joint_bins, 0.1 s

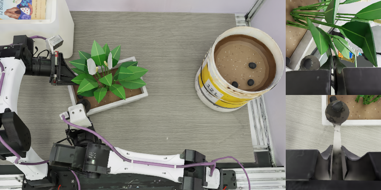R joints 82 118 113 -56 49 51, 171 152 197, 78 22 -59, 29 -95 4, 15. L joints 6 107 92 -77 69 7, 327 184 228, 8 -93 -37, -4 -37 93, 0. Camera 3 0 1054, 31 -4 -95, -1 -100 4

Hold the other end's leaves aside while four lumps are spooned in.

125 132 136 122 125 124 0 128 128 128 128 128 128 0
